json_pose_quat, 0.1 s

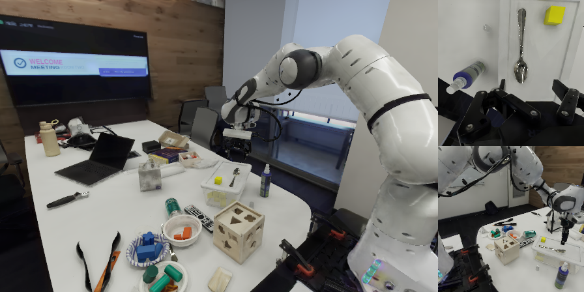R 699 -197 213, 0 2 -100, 84 53 1, 87. Camera -15 572 669, 70 -63 -35, -66 -75 3
{"arm": {"position": [0.699, -0.197, 0.213], "rotation": [0.002, -0.482, -0.876, -0.008], "gripper": 0.087}}

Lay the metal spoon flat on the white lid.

{"arm": {"position": [0.697, -0.200, 0.213], "rotation": [0.002, -0.481, -0.877, 0.001], "gripper": 0.088}}
